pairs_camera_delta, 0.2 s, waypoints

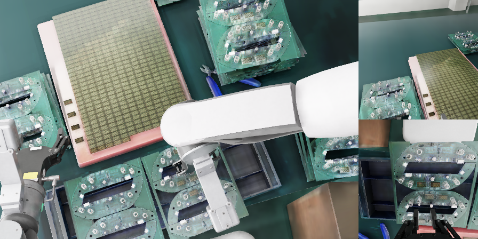R 37 97 905, 7 29 95, -94 35 -4, 20. L -265 35 852, -9 -59 80, 99 -11 3, 70. Camera 992, 0 -31 -95

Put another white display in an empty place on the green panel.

R: position x=-22 y=-52 z=+16 rotation rx=-0.3 ry=-1.2 rz=+0.9 grip=+1
